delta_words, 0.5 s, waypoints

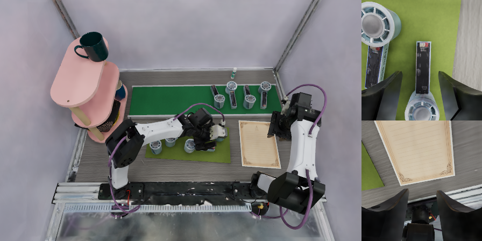R 393 781 363, 10 94 32, 96 0 -30, 43. L 108 888 379, 61 79 -1, -2 0 -100, 56. Camera 966, -2 87 49, 100 2 0

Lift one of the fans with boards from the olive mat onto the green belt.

R right 0 tipaway 0 open 1 L down 39 near 1 cw 1 tipleft 4 open 1
